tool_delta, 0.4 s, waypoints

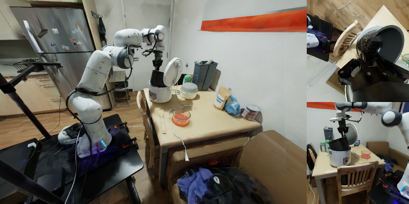R 35 317 1022, -10 99 -12, 61 15 78, 29. Camera 675, 0 56 83, 100 0 0

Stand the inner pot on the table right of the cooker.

R500496527504500500499
